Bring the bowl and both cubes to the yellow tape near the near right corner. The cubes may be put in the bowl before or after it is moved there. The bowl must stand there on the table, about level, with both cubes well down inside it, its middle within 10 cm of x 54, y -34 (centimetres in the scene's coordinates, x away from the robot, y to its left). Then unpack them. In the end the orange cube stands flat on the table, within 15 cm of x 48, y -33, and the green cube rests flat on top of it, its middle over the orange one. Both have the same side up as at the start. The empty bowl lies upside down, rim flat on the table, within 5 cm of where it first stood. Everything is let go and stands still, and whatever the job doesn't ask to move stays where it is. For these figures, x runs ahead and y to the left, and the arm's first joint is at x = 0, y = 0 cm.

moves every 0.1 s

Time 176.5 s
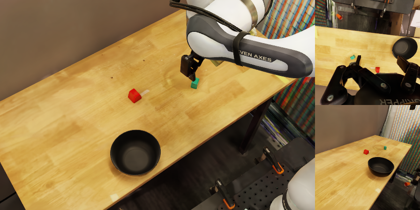C556 R534703413509600501426508433083e611627327

R501511510500498500485
R502522520500496501485
R502524522500496501488
R505529529500494501500
R505531533500493501500
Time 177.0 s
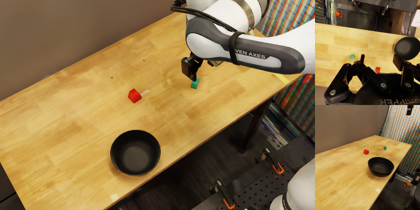C556 R534710418508600500428506431068e609626331

R506532535500492501500
R506534536500492501500
R506535537500492500500
R505535537501492500500
R505535537501492501500
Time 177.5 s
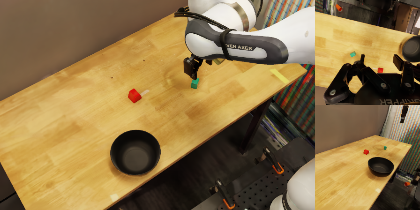C556 R535724430506600500434504425068e605626340

R505535537501492501500
R506534537500492501500
R506534537500492501500
R505534538500491501500
R503533539501492501500
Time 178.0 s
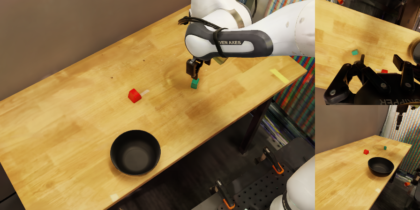C556 R537737441504600500440503420068e599627350

R502533540501492501500
R502533541500492501500
R502532541500491500500
R502533542500491501500
R501534543500492501500
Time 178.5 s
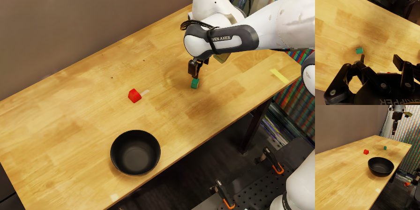C556 R539751453503600500447502415068e594631362

R501533542500492501500
R501536540500492501500
R500537538500492502500
R499536534500492502500
R498527527500494502500
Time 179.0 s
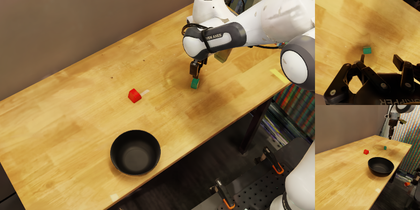C556 R541764464503600500455501411068e589637374

R497523521500495502500
R496519517500496502500
R496517514500496502500
R497516512500496502500
R497514511500497502500
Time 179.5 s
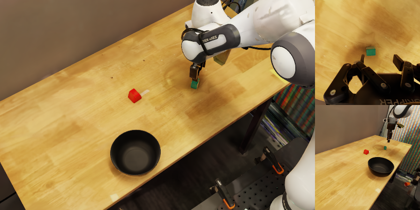C556 R541772467503600500458501409068e586641380

R497511510500497503500
R497509510501497503500
R497508510501497503500
R497508509500498502500
R497507508
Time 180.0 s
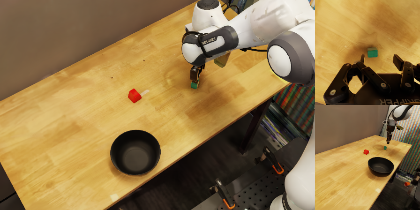C556 R541777468502600500460501408068e585643383

R496505508
R496502508
R497500508
R497499507
R497498507
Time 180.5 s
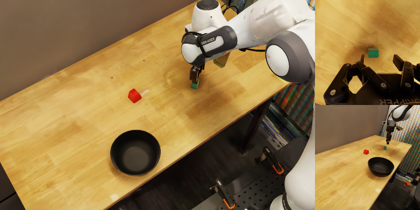C556 R541778469502600500460500408068e585644384

R497499505
R498500503
R498501501
hold
hold
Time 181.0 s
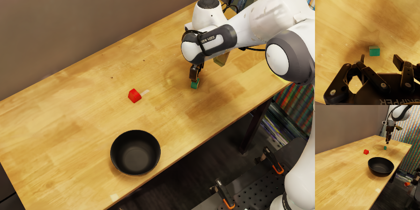C556 R540778470500600500461500408068e585644385

hold
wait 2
R501514502500499500500
R501529505
R501529505
R500532504
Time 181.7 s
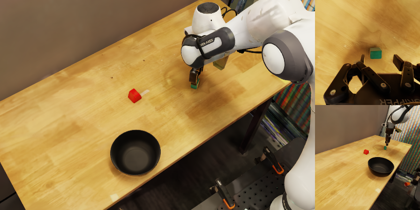C556 R540784471500600500462500408068e584647387

R499530504
R499525503
R499521502
R500513502
R500506502
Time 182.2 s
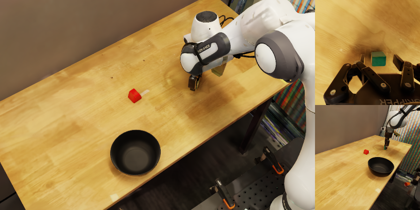C556 R540792471500600499462499408068e582651391

R500501502
R500499502
hold
hold
R501500500501499500460
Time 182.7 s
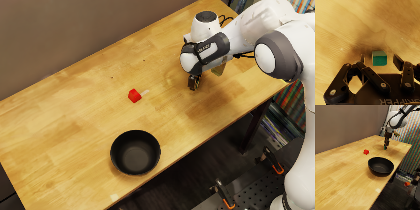C556 R540792472500600500462500408066e582652392

R501500499500499500460
R501500499500499500460
R502500499500499500460
R502500499500500500460
R501500499500500500464
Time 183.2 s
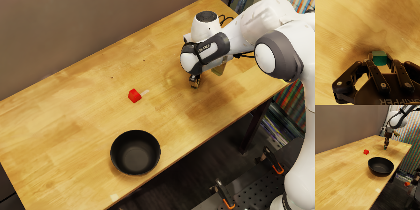C556 R540792472500600500462500407033e582652392

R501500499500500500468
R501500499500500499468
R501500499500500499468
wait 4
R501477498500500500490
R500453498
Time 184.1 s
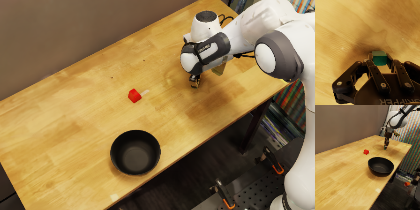C556 R540791472500600500463500407033e583651391

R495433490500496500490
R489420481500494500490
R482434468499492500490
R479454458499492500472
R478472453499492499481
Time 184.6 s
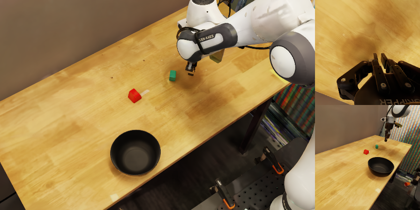C556 R533770467499600501469500405008e586641381

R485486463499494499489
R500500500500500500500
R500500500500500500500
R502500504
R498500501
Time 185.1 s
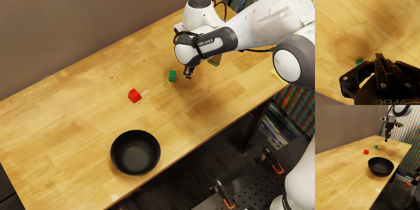C556 R531769462499600500472500404001e586640378

R497499501
R497499501
R488500513500499500540
R479501525500498500540
R477501527500498500540
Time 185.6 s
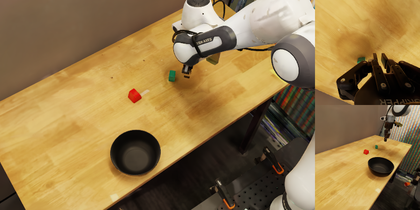C556 R529769465499600501473501404018e585641379

R474504531499498500540
R474506531498497499540
R474506530498497499540
R479505524498497499535
R482507520499497499526
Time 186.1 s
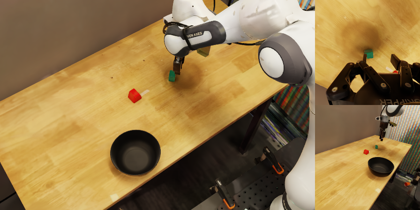C556 R522770474499600501474501403063e581647386

R485509516499497499517
R486509514499497499508
R488508512498497499500
R489507511498498499500
R490505510
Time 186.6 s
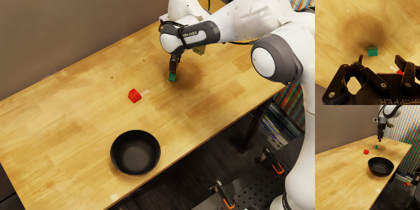C556 R519774478499600501475501403075e579652390

R490505510499498499500
R490505509
R491504507499497499500
R492502505
R494500503
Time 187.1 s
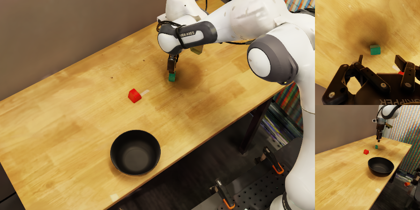C556 R518776480499600501476501403075e578654392

R495499502
R495499502
R496499501
R496499502
R497500501
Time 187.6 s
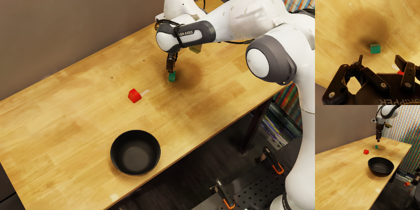C556 R516775480500600500478500403075e577655392

hold
hold
hold
hold
hold
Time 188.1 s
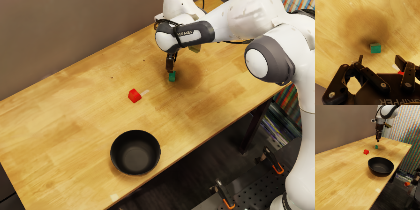C556 R516775481500600500478500402075e577656393

hold
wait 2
R502514499500498500500
R503529498500495500500
R504534498500494500500
R502538500501496501500
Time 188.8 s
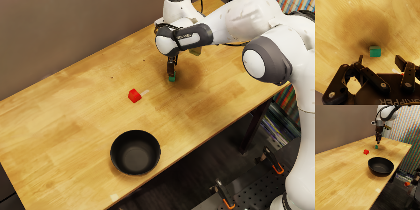C556 R517782480501600498482498402075e576658394

R501538502
R500532503
R500526503
R499516504
R499508504
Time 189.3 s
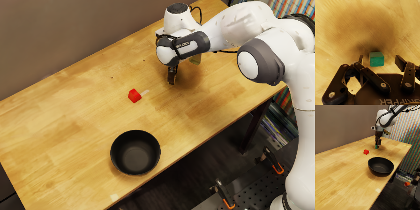C556 R518792479501600498483498402075e574663397

R499502505
R499500505
R499500505
R499501504
R500501503502500501460
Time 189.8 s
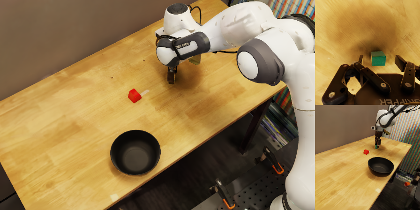C556 R517792480500600499483499401074e574663397

R500502501501500500460
R501502500500500500460
R501501499500500500460
R501501499500501500460
R501500499500501500460
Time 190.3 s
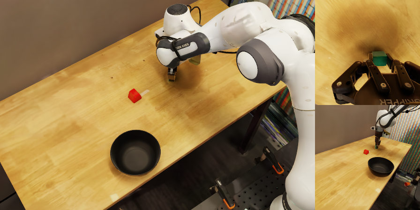C556 R517792481500600500484500401033e574663398

R501500499500501500467
R501500499500501500468
R501500499500501500468
hold
hold
R500500498
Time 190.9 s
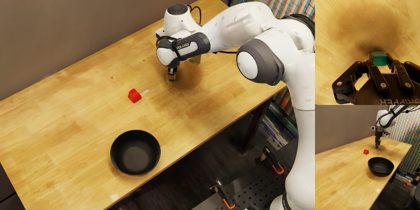C556 R517792481500600500483500401033e574663398

R500500498
R500477498
R500454498499499500490
R497434489499498500490
R495421480499496500490
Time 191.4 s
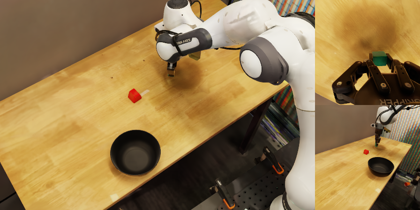C556 R516783481499600501483501401033e576659395

R491434465498495499490
R489452454498495499490
R488470448498495499490
R487484446498496498490
R485490447499496498490
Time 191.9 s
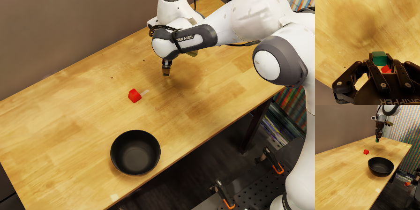C556 R510769467499600500489500401033e578648386

R484492448499496499490
R488492463
R489492465
R488492464501498500490
R484492458501497500490
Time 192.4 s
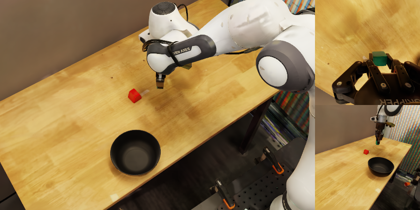C556 R504770453500600499493499400033e578645380

R487491467
R486491465
R486491464501498500490
R484491459501497500490
R488491468
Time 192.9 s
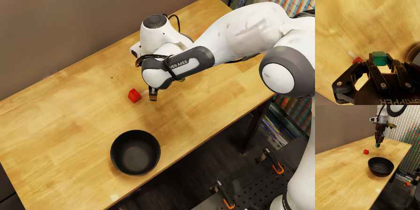C556 R498770439500600499496499400033e577642375

R487491466502497500490
R486491465
R483492459501497500490
R487491468
R486491467
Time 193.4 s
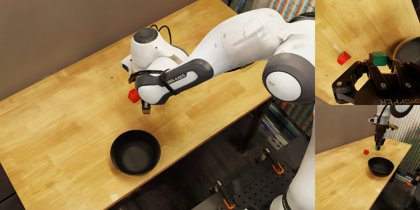C556 R492769425500600499500499400033e576640370

R486491466501498500490
R483492461501497500490
R487492469
R486492468
R485492466502498500490
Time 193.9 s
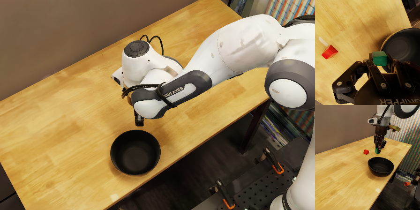C556 R486769413500600499503499400033e574639367

R483492461502497500490
R486492469
R486494468
R485497467501498500490
R483500462501497500490
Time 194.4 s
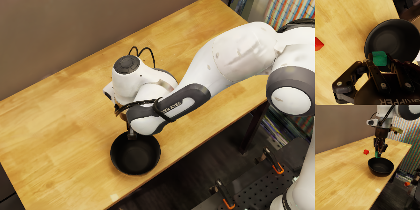C556 R481770400500600499506499400033e572639364

R487499471
R489511476
R491523482500498501490
R491532483
R492529487500498500490
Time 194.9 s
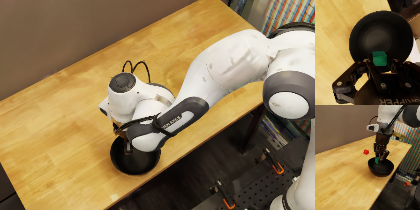C556 R478776390500600500509500400033e570640363

R493527493
R494524498
R495521502
R496519503
R495516503
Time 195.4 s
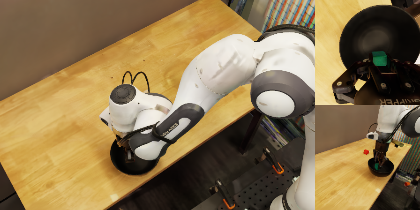C556 R478785388500600499510499401033e565644366

R495513502
R495511502
R495510503
R495509503
R495510503
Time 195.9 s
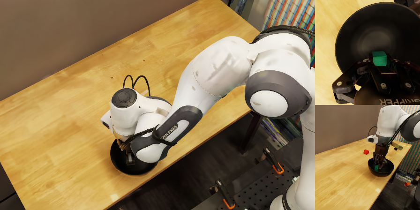C556 R479789388500600499510499401033e563646367

R495507503
R494504503
R494502503
R494500504
R494500504
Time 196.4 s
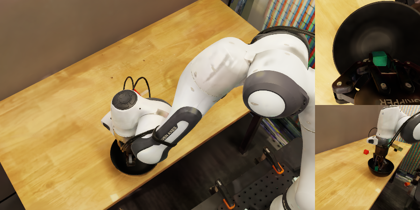C556 R479791388500600499510499401033e563646367

R494500504
R494499503
R494499502
R496500501
R499501501
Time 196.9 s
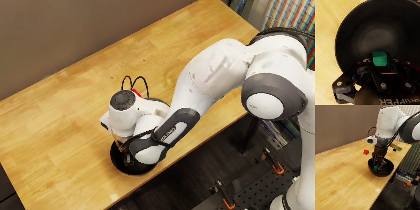C556 R477790389499600501510501401033e562647367

hold
hold
hold
hold
hold
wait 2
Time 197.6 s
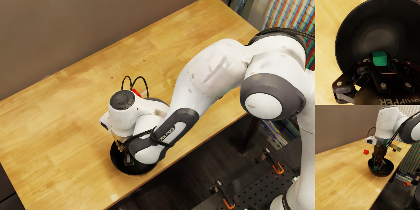C556 R477791389500600500510500401033e561647367

hold
hold
R500499499499500500520
R500499499499500500520
R500499499499500500520
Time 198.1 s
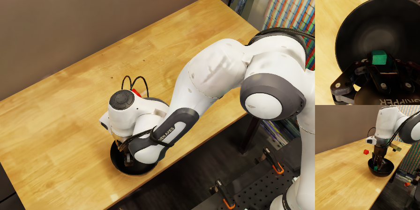C556 R477791389500600500510500400044e561647367

R500499499500500501513
hold
hold
hold
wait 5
R501478501500499500500
